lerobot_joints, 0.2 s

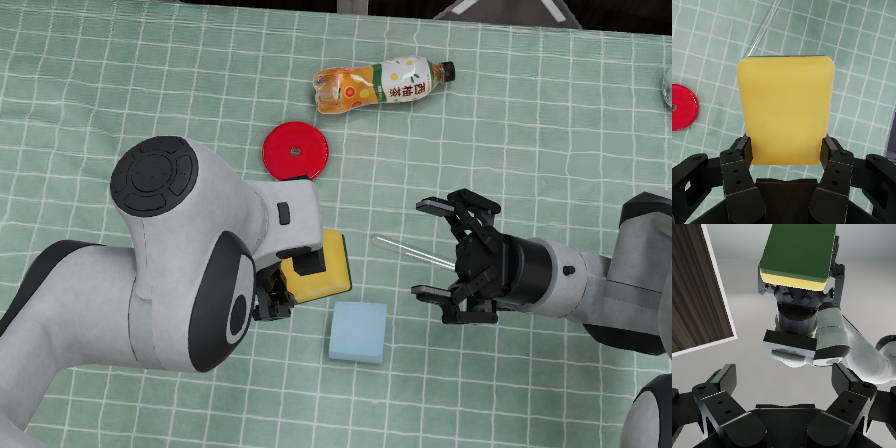R joints -3 30 -4 -134 92 55 -27, 431 -44 284, -2 84 54, -100 -2 0, 85. L joints -6 -18 -9 -150 -21 134 30, 402 107 222, 2 -22 -97, -97 -25 4, 55. Camera 217 26 1088, 27 3 -96, 11 -99 0
{"right_j1.pos": -3.5, "right_j2.pos": 30.3, "right_j3.pos": -4.0, "right_j4.pos": -134.2, "right_j5.pos": 92.5, "right_j6.pos": 54.7, "right_j7.pos": -26.6, "right_grip.pos": 100, "left_j1.pos": -6.4, "left_j2.pos": -18.5, "left_j3.pos": -8.7, "left_j4.pos": -149.9, "left_j5.pos": -20.9, "left_j6.pos": 134.0, "left_j7.pos": 30.0, "left_grip.pos": 65}

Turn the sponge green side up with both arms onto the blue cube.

{"right_j1.pos": -4.0, "right_j2.pos": 32.3, "right_j3.pos": -3.7, "right_j4.pos": -132.8, "right_j5.pos": 92.3, "right_j6.pos": 53.1, "right_j7.pos": -26.4, "right_grip.pos": 100, "left_j1.pos": -9.9, "left_j2.pos": -19.4, "left_j3.pos": -6.7, "left_j4.pos": -146.9, "left_j5.pos": -27.4, "left_j6.pos": 130.7, "left_j7.pos": 37.6, "left_grip.pos": 19}
